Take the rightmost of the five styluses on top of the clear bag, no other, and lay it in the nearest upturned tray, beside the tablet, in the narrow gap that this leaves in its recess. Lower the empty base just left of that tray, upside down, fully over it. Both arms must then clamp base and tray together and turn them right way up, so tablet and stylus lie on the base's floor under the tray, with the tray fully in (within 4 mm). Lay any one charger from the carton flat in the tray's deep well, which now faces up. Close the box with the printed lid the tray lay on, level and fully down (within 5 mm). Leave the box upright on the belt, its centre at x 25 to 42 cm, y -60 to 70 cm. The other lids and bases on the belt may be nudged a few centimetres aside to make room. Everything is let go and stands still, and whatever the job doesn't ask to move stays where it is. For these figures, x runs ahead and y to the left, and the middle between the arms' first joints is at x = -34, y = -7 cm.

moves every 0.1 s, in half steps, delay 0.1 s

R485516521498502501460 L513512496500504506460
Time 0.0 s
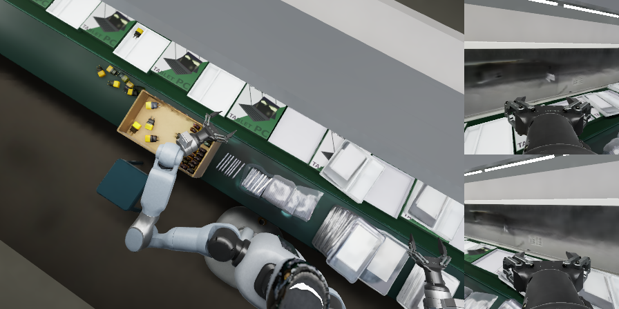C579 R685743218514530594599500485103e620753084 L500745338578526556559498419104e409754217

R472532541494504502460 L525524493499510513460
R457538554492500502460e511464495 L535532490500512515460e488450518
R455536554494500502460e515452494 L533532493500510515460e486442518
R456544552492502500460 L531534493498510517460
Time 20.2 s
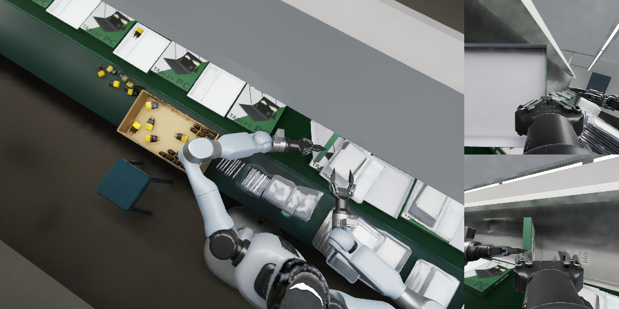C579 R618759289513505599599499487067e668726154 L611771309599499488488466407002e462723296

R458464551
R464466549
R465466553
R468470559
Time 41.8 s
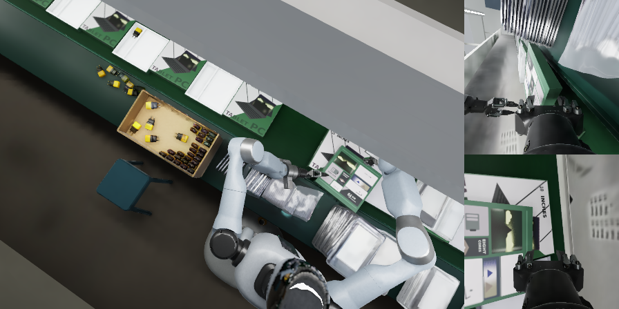C579 R682813308524593529558462572058e650702204 L629828284594534492465594500055e510725299

R530484452522490504500 L500500500500504500460
R530486450516494506500 L501498502499504498460
R519490455516492506500 L501498504500502500460
R521484455522486504500 L501498502500502500460
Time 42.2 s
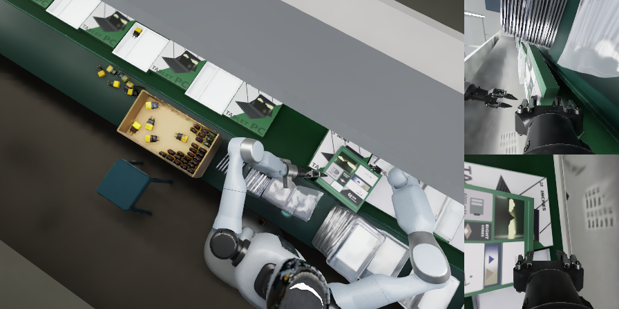C579 R686810301519589541555456571058e656700192 L628828284593534490466594500044e510725299

R530488450516492504500 L502500501500502500460
R523490454516492506500 L502500501
R521480457522488506500
R531488454518494503500
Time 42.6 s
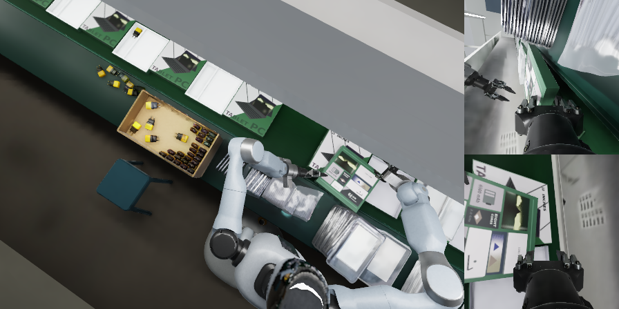C579 R694807291513583554552447568058e661701176 L629828284593534490466594500044e510725300

R525488456518494503500 L500488500495500497490
R525480454522488506500 L500476500488500495490
R533488454516494506500 L499476502488498495490
R533490455516494504500 L502464508486498494460
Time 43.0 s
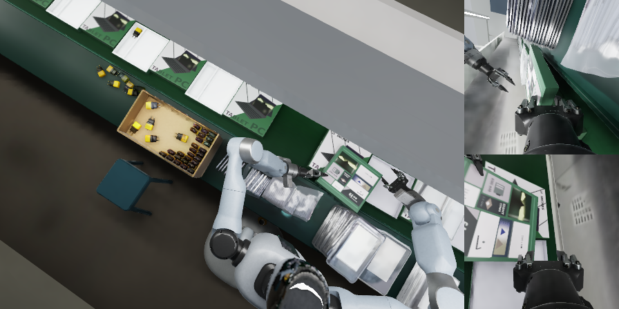C579 R700806280507576564550442564058e665704160 L629825284594532488467594495042e508725300

R529476457524488504500 L502450508478498489460
R537486454518494505500 L503456510483498490460e468502505
R530502465514496505500 L506450513478494489463
R520506474516494504500 L511436516470492488464
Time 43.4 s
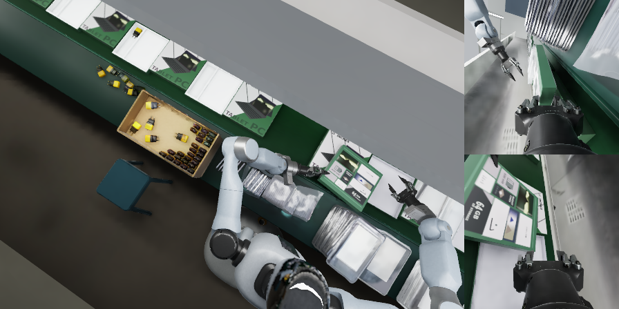C579 R704803273499566575547434558058e666709151 L629815286596523486474594478035e503724301

R522510475509498502500 L508450512479494491466
R514528492504500501500 L513454515481498505468
R503540510506498500500e507528519 L518444520474500520469
R499566511e509536531 L524436528472500524469
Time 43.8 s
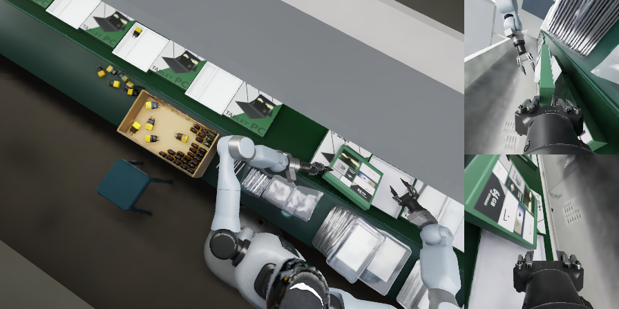C579 R706808272497562578547432556058e666713151 L632807289595526485470588463032e500720300

R498570517 L527440530473500524469
R494568524 L526446532475500522490e500460492
R496568522 L526452534477500521490e504472493
R493552527 L523462531481500516490
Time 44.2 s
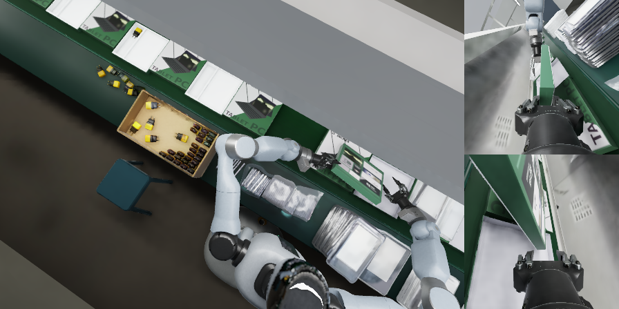C579 R706822275497562578547432556058e668719159 L637796295590538479457572446032e500710299

R489532534 L520472526485500513490
R485516542 L511486516491500507490
R484516540e499522525 L504494507
R487514528500500500460e500520515
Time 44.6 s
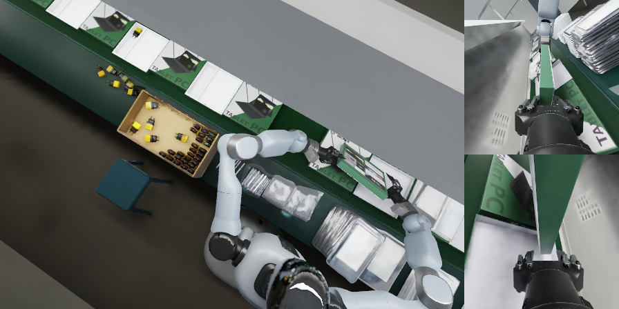C579 R703827282497562578547432556058e668722166 L639793299588542476453566442032e501708298

R491510519500500500460
R498504509500500500460 Le493510504
R499504504498500501470 Le493510504
R497504503498500501471
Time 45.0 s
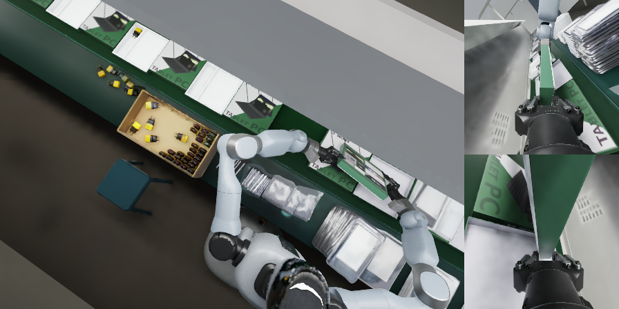C579 R702827285497562578547432556030e668724167 L640793299588541476453566442031e501708298

R497504503500500500470
R492480510504498491490 L483494492503500489490
R487456520505494482490 L468486488504500478490
R482438524509494479490 L460480484503500474490
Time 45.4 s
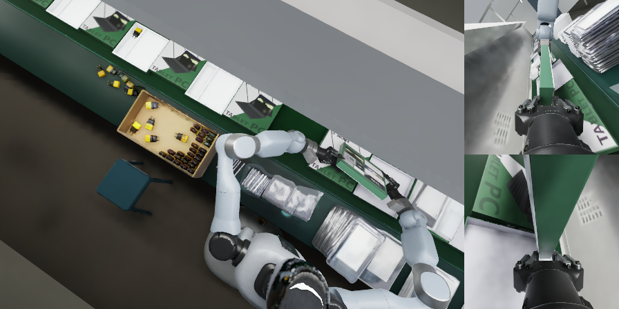C579 R701824286499561579542428556030e668722166 L636792298591536477458571443031e497710299

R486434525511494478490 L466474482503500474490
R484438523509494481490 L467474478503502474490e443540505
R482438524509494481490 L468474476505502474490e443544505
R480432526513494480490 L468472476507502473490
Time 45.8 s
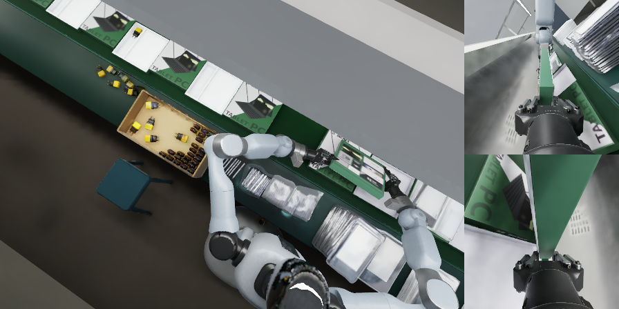C579 R698813291505556583528420553030e667717163 L629788296595520478471580447031e486716300

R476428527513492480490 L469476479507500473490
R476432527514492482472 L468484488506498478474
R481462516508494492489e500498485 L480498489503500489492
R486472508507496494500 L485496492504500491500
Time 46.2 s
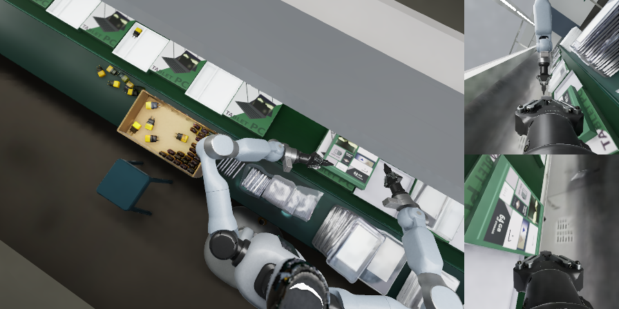C579 R694801295506549587515413547000e667713160 L623785293597507479483585451000e479722300

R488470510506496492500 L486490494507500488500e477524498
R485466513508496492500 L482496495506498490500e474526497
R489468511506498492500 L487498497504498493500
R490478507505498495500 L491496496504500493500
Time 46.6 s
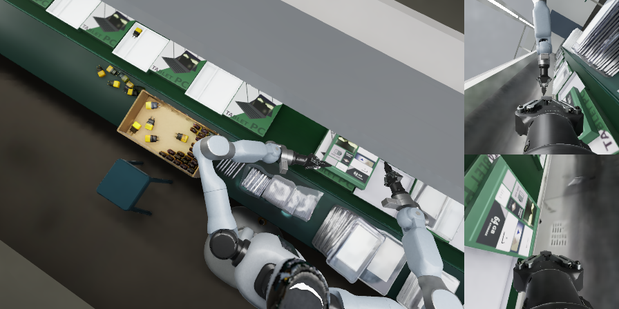C579 R692796297507545589509411544000e667713158 L620783291598501479489588454000e476725300

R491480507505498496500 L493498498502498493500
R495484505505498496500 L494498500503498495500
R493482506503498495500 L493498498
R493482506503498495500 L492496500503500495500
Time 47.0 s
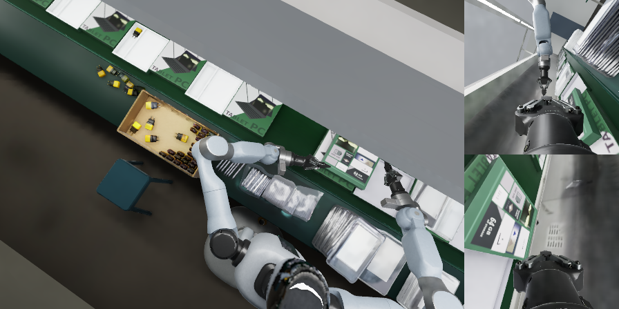C579 R691793298507543590506410542000e667712157 L619782290598498479493589456000e475726300

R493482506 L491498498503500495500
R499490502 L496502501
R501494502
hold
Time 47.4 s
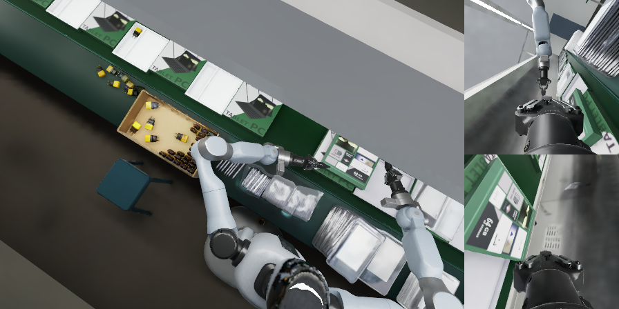C579 R690791298507542591505409542000e667712158 L618781290597496478494590457000e474727299

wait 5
R493512527494506502500 L496528501510498506540
R485526552488512503500 L494556500520496513540
R474526557486510502500 L493558498518496514540
R481530553486512502500 L495556495516496514540
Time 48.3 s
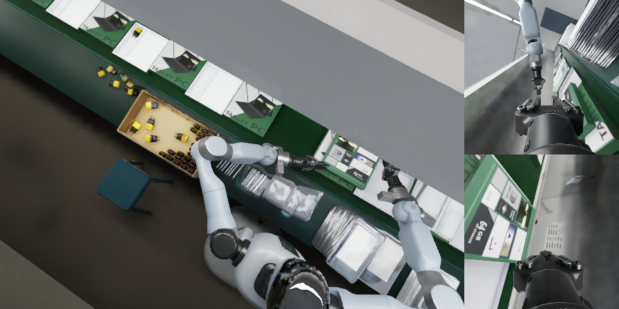C579 R688794306512548587509412547000e666711166 L617789291598504481490594466039e474727300

R486534556485514504500 L496560495521496517540
R481532553487512504500 L496554493518498514534
R486530554487512504500 L496550495518498514519
R486536556483514505500 L495562497521496517508
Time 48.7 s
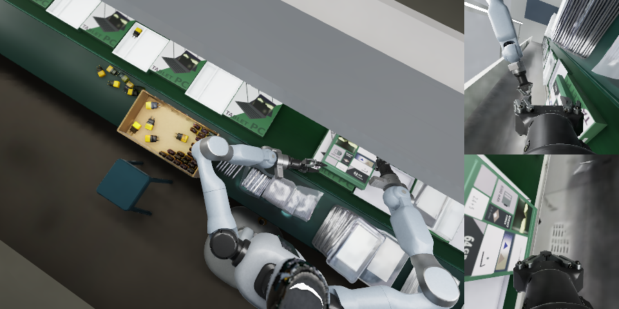C579 R686801316519557580517418554000e663711180 L616801291598516486481596479082e476727300

R484528554487512504500 L496556493518498514500
R486526556486512502500 L498550492516500512500
R489534557484516502500 L499558496516498514500
R484528554487512504500 L498552494514498513500
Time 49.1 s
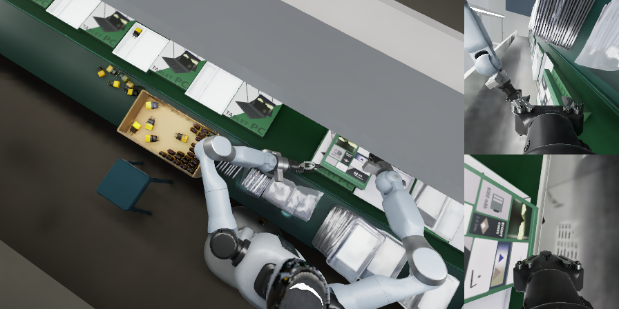C579 R681807329525567570526426562000e657713197 L616813291595529492471595493084e480728300

R486528554487512504500 L506544492511498509500e518516503
R495532555484516502500 L515542496510498508500e524520504
R486526556488512503500 L517534495508500506500
R490528555488514503500 L524526497
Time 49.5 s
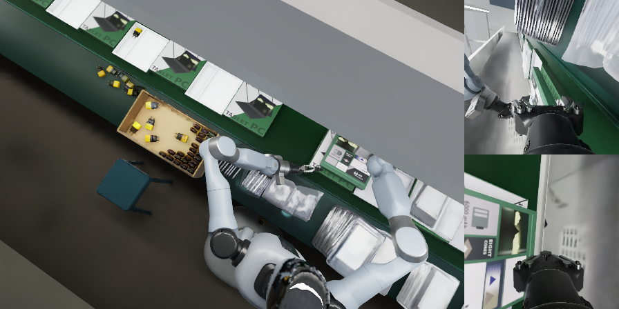C579 R677812338528573562532432566000e649718211 L618820290594533494466594498084e484730301

R498536554486518502500 L531524500
R489526549490510503500 L525520499
R496530537492508502500 L523516502
R510540528492510500500 L528514503
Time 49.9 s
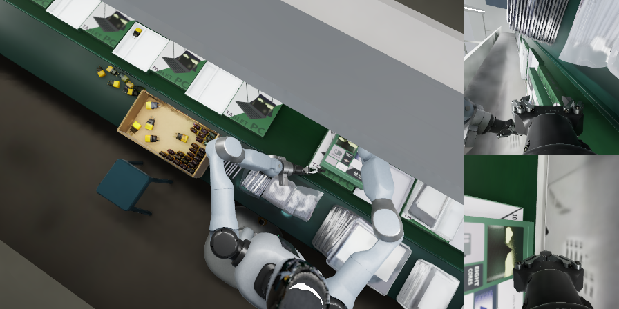C579 R677818346532579553540438568000e638726224 L623824290594534494466594499084e489733301

R495548520494506502500e455562533 L520508499
R497546503 L507504502
R503532487497504503500 Le513490501
R491524482495500504500 Le515488500
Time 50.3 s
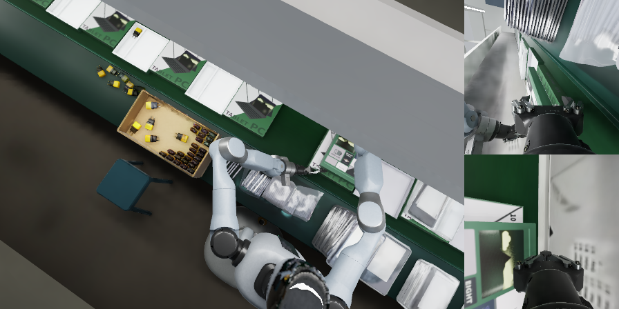C579 R675827348532581549542442569000e632734229 L625825289594534494466594498084e492734301

R488512478493500504500
R487506475493502504500
R487498475493502504500
R485502469490502507500
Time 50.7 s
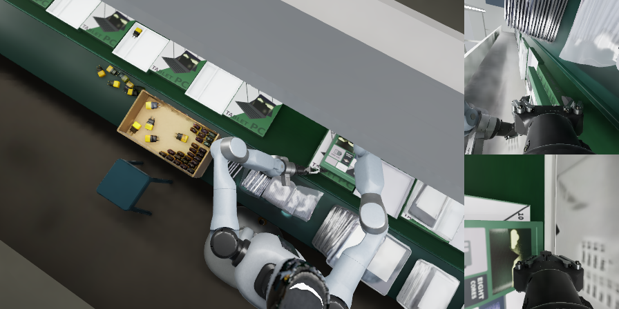C579 R674827344531584545544445571000e634732227 L625825289594534494466594499084e493733301

R481506460488502510500
R479510456486502510500e522488481
R478512450486502510500
R475516449486504510500 Le510490499
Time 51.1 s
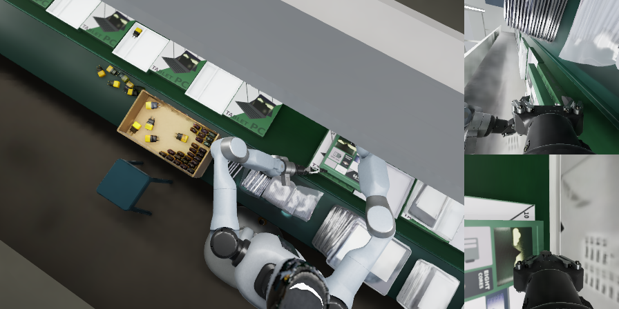C579 R672826337528588539549452573000e638728225 L625825289594534494466594499084e494733301

R472516445484504511500 Le511490501
R472518445486504508500
R472518443488504508500
R471522442488502508500
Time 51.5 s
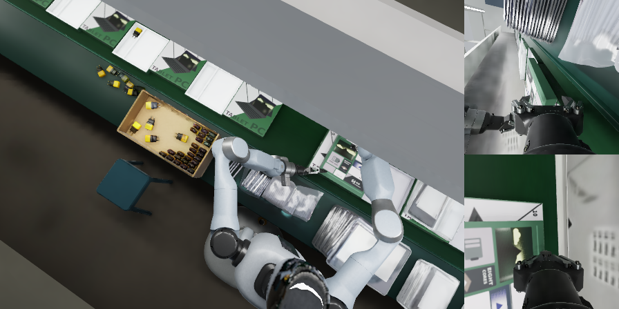C579 R670825329526591532553459574000e641725221 L625826289594534494466594499084e495732301

R472522443488502510500
R472524443490502507500
R475524447491502505500
R473524449493502504500
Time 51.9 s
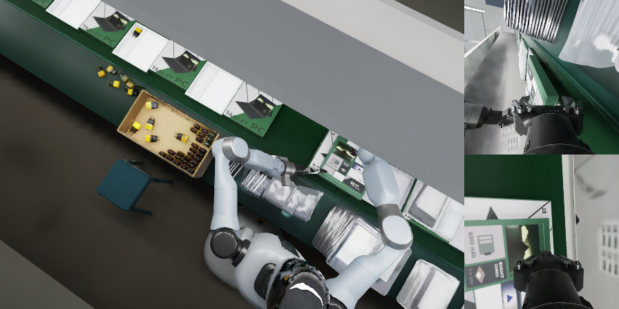C579 R667825322524593529556462574000e645721217 L625826289594534494466594499084e495732301

R488510466495502504540
R503498481495500504540
R518482483497500503540
R523478479498500501535 Le508490500
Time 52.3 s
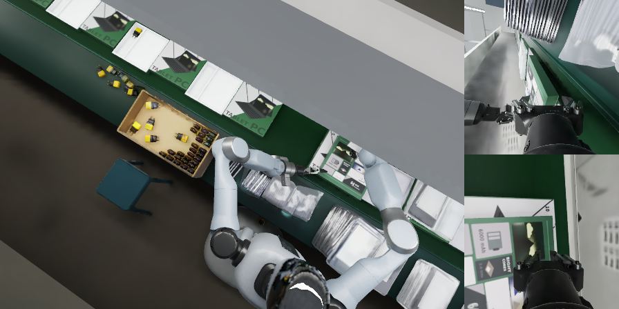C579 R668822317523593527557465574041e648717213 L625825289594534494466594499084e495731301

R524476483499500498522e505470488 Le510490499
R517474493499498498512e498470494
R515476496
R511480495
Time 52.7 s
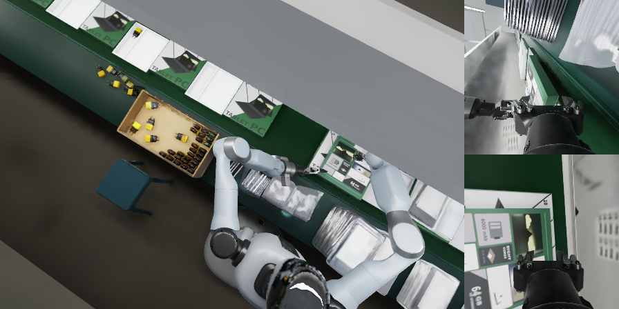C579 R672818315524593527557464574058e649714211 L625825289594534494466594499084e496731301

R511484495502500499500
R511488495
R507490496
R508488498e496480499
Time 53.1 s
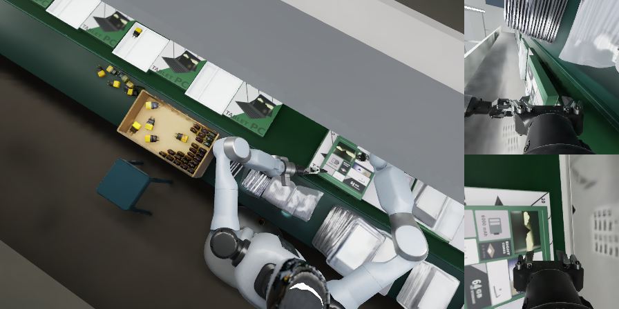C579 R674815314524593528557464574058e649712210 L625825289594534494466594499084e496731301

R508488498e494478500
R508490500
R502496501
hold
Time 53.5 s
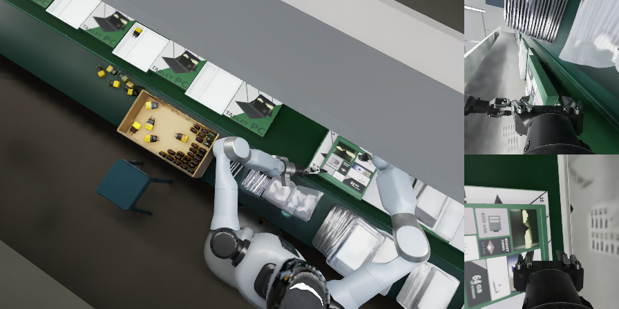C579 R675813314524593528557464574058e649710210 L625825289594534494466594499084e496731301

hold
hold
R495508528501496498460
R492516554501494498460
R491522565502494499460
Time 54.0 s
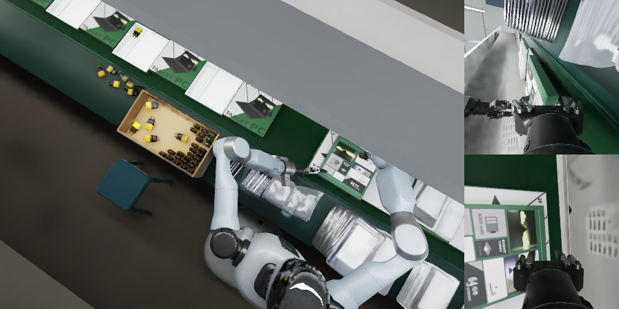C579 R673815321523593529554463575024e645713215 L625825289594534494466594499084e496731301

R497522565502496499470
R504522559501496498482
R500526554501496498494
R504532536
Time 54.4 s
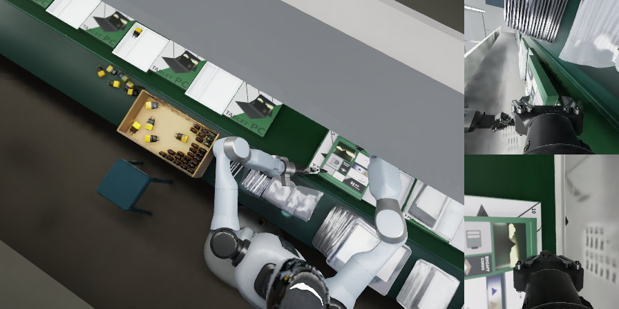C579 R672819332523592531551462577000e638721224 L625825289594534494466594499084e496731301

R506538521
R504540505500500500500
R501540496
R496532487498500501500
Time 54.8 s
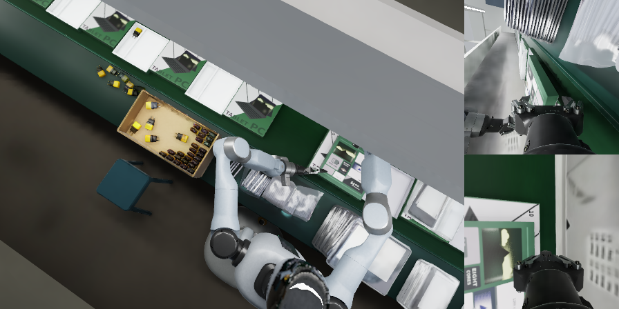C579 R672826334523592531551461577000e634728228 L625825289594534494466594499084e496731301

R493528481496500501500
R490516478495500504500e515508487
R489506476493500504500e514506490
R485504477494502508500
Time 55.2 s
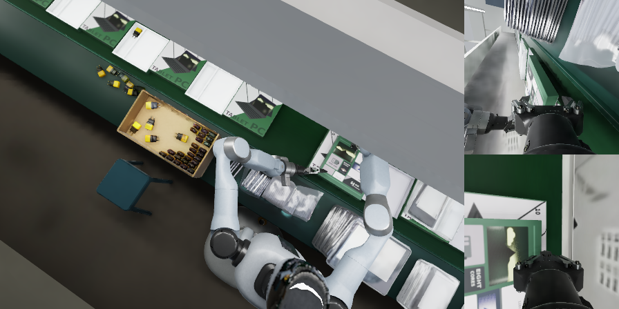C579 R671829330521594528551465578000e635729226 L625825289594534494466594499084e496731301

R485504475491502507500
R483504469490502507500
R483506467490502507500
R484508463491502507500
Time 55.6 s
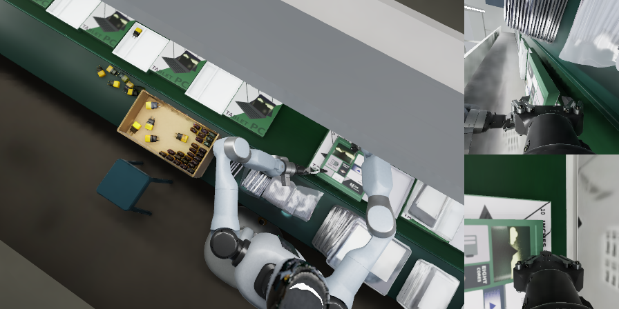C579 R669828327519595524553470579000e637728225 L625825289594534494466594499085e496731301

R483508461491502507500
R482510464491502507500
R483510469493502504500
R484512471493502504500
